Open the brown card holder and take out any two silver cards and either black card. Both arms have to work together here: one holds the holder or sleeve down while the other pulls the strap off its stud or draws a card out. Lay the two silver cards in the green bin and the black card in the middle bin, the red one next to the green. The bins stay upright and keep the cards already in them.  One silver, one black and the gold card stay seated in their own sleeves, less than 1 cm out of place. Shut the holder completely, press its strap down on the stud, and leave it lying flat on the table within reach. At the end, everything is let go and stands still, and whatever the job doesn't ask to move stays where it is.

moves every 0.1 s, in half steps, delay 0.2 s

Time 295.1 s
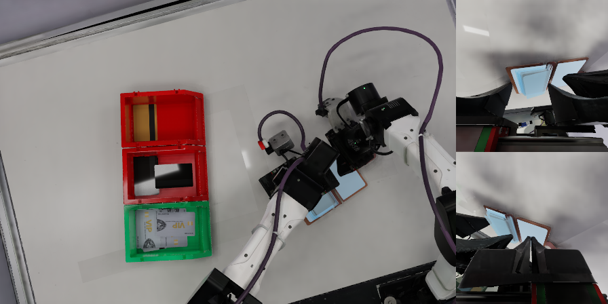C584 R565791266466591477576541550000 L548789252515598509583482553086

R506522487 L514502510
R506522487 L514502510
R506522487 L514502510
R506522487 L514502510
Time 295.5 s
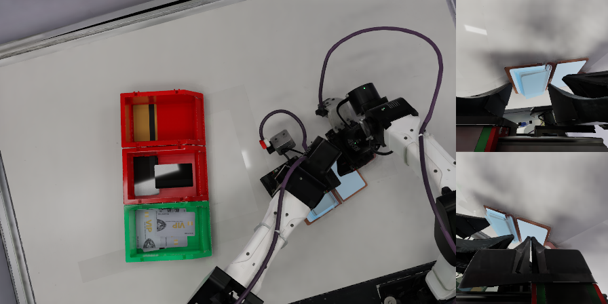C584 R565791266466591477576541550000 L548789252515599509583483554086

R506522487 L512502509
R506522487 L508502508
R506522487 L506502508
R506522487 L506502508
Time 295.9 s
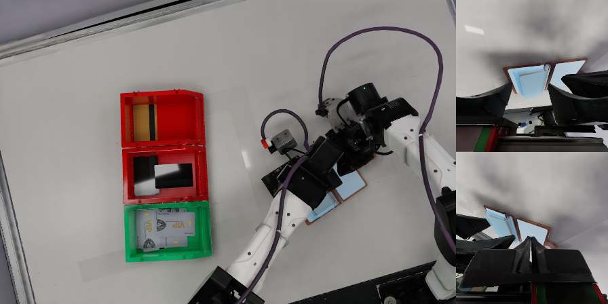C584 R565791266466591477576541550000 L549789253515599509583483553086

R506522487 L508502508
R506522487 L506502508
R506522487 L508502508
R506522487 L506502508
R506522487 L506502508
R506522487 L508502508
R506522487 L506502508
R506522487 L501490504
R506522487 L494480500503500495500
R506522487 L491480495503500495500
R506522487 L486482492504500493500
R506522487 L480482490503500495500
R506522487 L476484487
R506522487 L476492487
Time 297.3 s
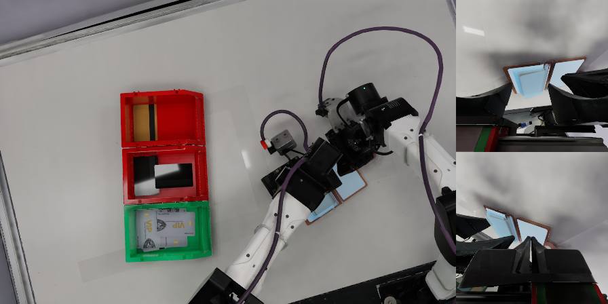C584 R565791266466591477576541550000 L549789252516598511583480553086

R506522487 L478500488
R506522487 L478504488
R506522487 L478510488
R506522487 L478514488
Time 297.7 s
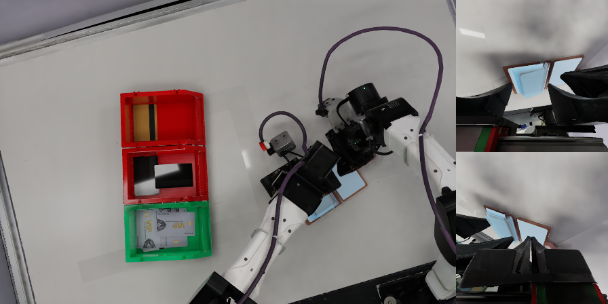C584 R565791266466591477576541550000 L549788252518597513582478552086

R506522487 L478518488
R506522487 L478518488493500502500
R506522487 L478518488493500502500
R506522487 L478518488493500502500
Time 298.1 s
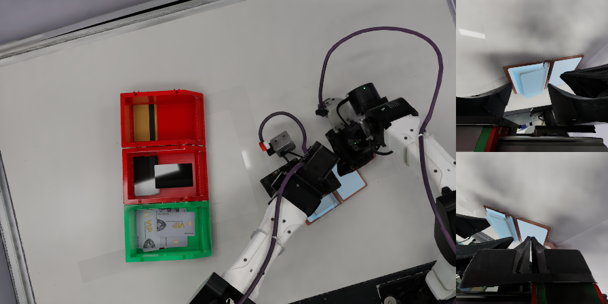C584 R565791266466591477576541550000 L549788252518597514582477552086

R506522485 L478518488493500502500
R506522487 L478518488493500502500
R506522487 L478518488493500502500
R506522487 L478518488493500502500
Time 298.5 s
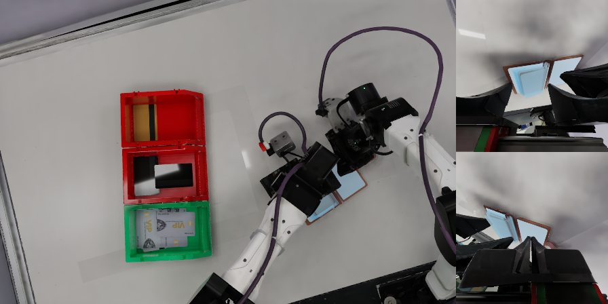C584 R565791266466591477576541550000 L549788252519597514582477552086

R506522487 L478518488493500502500
R506522487 L478520488493500504500
R506522487 L478518488493500504500
R506522487 L478520488493500504500
